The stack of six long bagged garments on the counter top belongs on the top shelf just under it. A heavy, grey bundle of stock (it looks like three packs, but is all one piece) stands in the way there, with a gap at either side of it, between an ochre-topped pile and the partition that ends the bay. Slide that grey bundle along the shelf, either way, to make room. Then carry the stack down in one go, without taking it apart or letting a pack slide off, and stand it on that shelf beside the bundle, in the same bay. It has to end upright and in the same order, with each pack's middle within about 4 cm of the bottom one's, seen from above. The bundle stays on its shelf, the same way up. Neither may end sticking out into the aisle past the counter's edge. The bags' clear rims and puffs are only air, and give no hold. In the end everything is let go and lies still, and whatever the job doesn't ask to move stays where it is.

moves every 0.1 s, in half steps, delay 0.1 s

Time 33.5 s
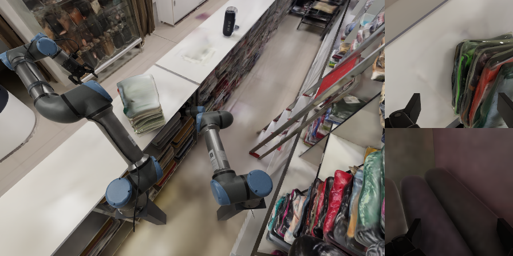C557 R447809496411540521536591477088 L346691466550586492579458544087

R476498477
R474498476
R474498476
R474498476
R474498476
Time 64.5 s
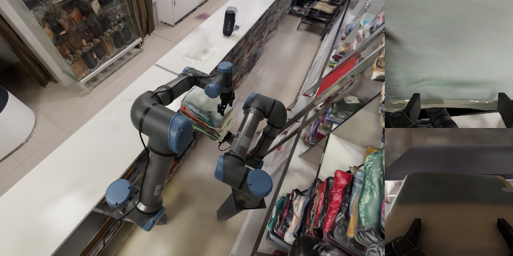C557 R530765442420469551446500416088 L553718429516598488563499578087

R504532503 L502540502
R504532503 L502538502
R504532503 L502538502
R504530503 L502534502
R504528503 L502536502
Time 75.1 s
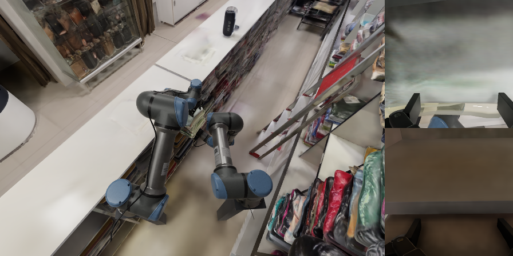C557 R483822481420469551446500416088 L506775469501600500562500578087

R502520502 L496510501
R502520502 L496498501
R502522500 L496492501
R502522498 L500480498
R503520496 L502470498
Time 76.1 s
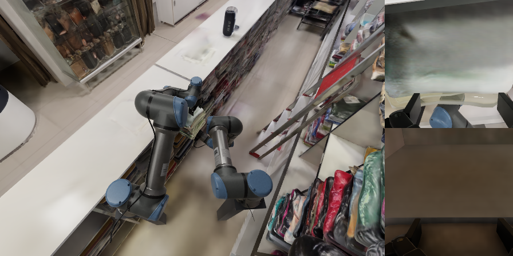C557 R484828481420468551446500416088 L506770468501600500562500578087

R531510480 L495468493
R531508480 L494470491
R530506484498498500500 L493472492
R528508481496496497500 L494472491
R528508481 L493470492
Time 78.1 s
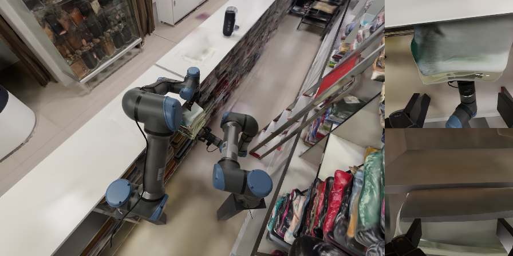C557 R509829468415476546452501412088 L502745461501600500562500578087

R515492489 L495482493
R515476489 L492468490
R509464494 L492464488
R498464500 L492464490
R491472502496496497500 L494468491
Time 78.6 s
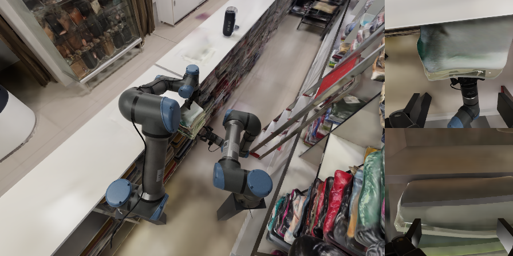C557 R512825466415476546452501412088 L501740459501600500562500578087

R480486508 L493470492
R475492511 L493470492
R480500506 L495482495
R487500505 L495486495
R487502505 L495488495
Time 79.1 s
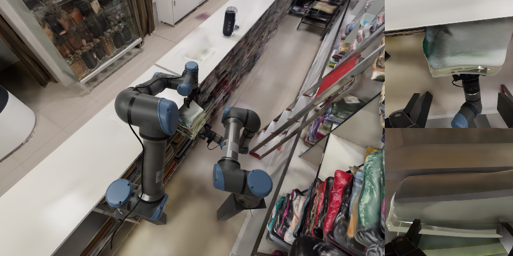C557 R508820469413478545454501411088 L499733458501600500562500578087

R484500509 L495482495
R484498509 L495482495
R484498507 L495482495
R484498507 L495482495
R480500510496500497500 L497488495
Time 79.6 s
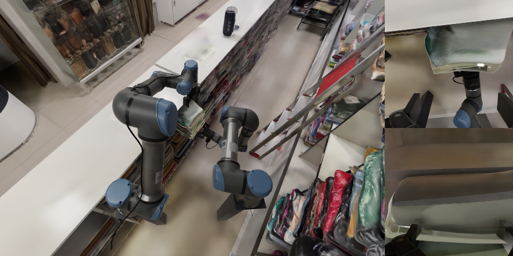C557 R505819471413478545454501411088 L498729456501600500562500578087

R474502515495500493500 L498492498
R470504516494498491500
R470504514494498491500
R470504514494498491500
R470504514496498491500
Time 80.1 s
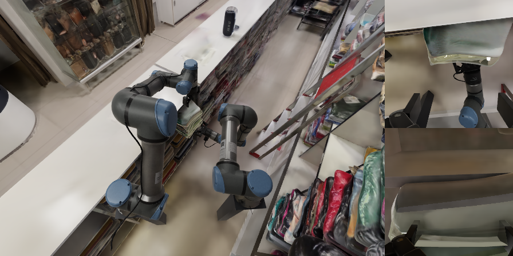C557 R500819474412483545455500411088 L498728456501600499562500578087

R472504517496498491500 L500496500
R478504510495498493500
R478502510495498493500
R475504511495498493500
R470504514494496491500
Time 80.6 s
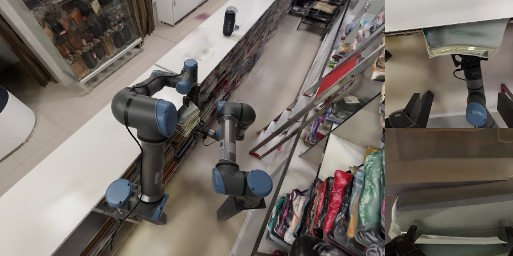C557 R494819478411491544456501410088 L498728456501600500562500578087

R472504515494498491500
R472502515494498491500
R470504514496498491500
R470504514494496491500
R478504510495498493500
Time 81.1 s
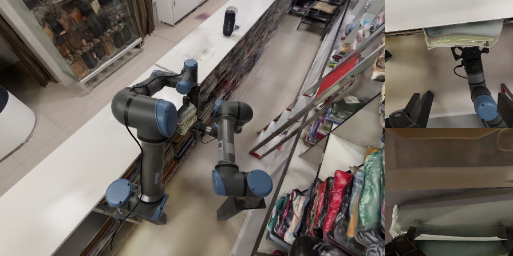C557 R487820482409499542458501409088 L498728456501600500562500578087

R478502510495498495500
R477502512495498493500
R470504514495498493500
R471504512496498491500
R471504512495498493500
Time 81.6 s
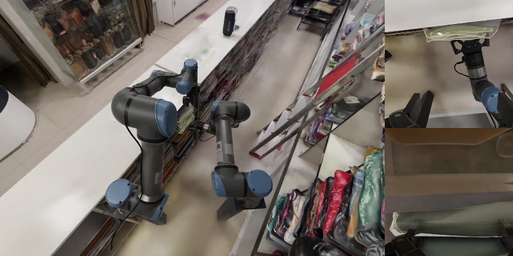C557 R482819485409506541459501409088 L498728456501600500562500578087

R473508511494498491500
R473508511493498492500
R483510505495500495500
R483510503496500497500
R484510501496500497500
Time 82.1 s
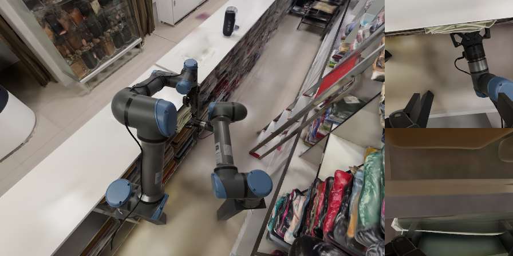C557 R476819489409512540460501408088 L498728456501600500562500578087

R481510504497498495500
R483510503
R485510501496498497500
R486510499
R488510499496500497500
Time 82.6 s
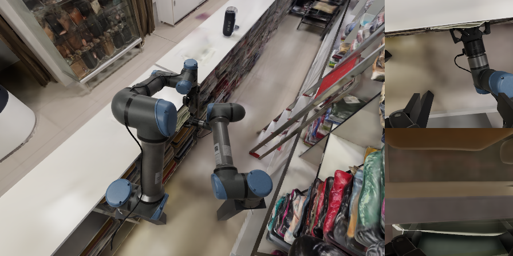C557 R473819491409514539461501408088 L498728456501600500562500578087

R488510499
R488508499496500497500
R490508498
R490510498
R493510496496500497500
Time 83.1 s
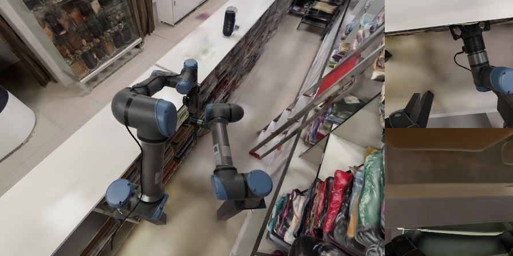C557 R470819493409516539461501408088 L498728456501600500562500578087

R493510496
R495510495
R495508497
R495508497
R495508497
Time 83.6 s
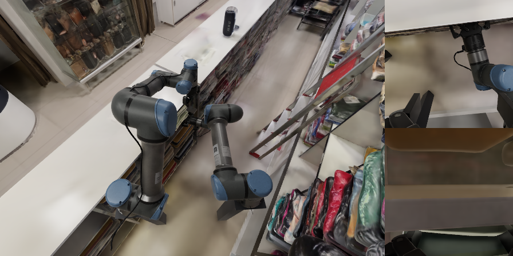C557 R469819493409517539461501408088 L498728456501600500562500578087

R495510497496498499500
R495510495
R495510495
R495510495
R493510494498500498500
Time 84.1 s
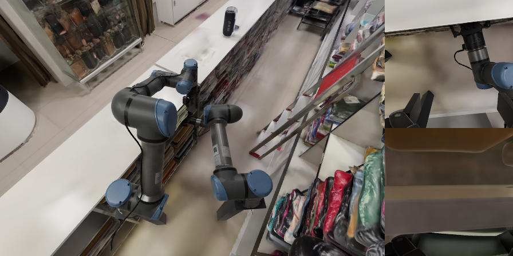C557 R468819494409518538461500408088 L498728456501600500562500578087

R495510495
R495508495
R496506497
R497508495
R499508494
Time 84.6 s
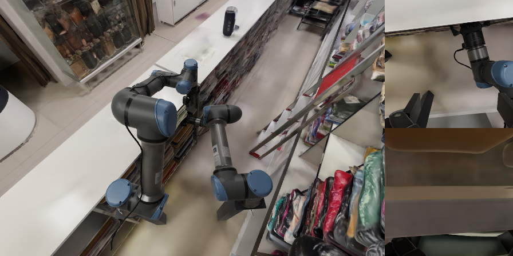C557 R467819494409518538461501408088 L498728456501600500562500578087

R500508492
R500508492
R499508494
R501506496
hold
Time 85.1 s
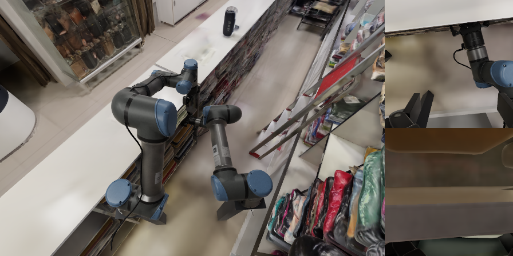C557 R467820494409519538461500408088 L498728456501600500562500578087

hold
hold
R511498498
R535496489498504500500
R571492474498506498500
R598480459500510498500
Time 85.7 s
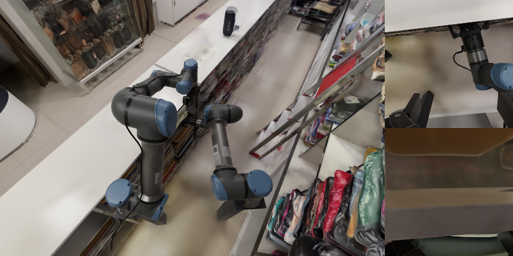C557 R470821492410519539460499408088 L498728456501600500562500578087

R612474446500512498500
R608466433500512498500
R596464432500512498500
R574466438500510500500
R547476459500506500500
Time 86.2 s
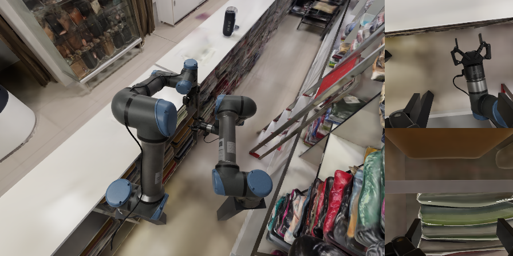C557 R492816479414521546453500412088 L498728456501600500562500578087

R520486484
R506494499
hold
hold
hold
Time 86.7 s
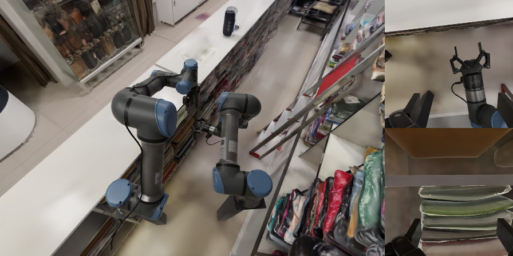C557 R498813474415521548451500413088 L498728456501600500562500578087

hold
hold
hold
hold
hold
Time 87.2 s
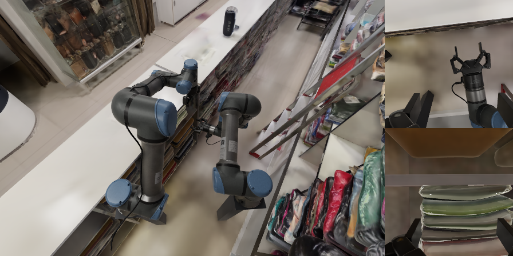C557 R498813474415521548451500413088 L498728456501600500562500578087

hold
hold
hold
hold
hold
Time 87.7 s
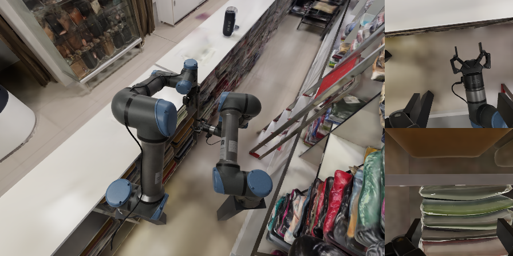C557 R498813474415521548451500413088 L498728456501600500562500578087

done
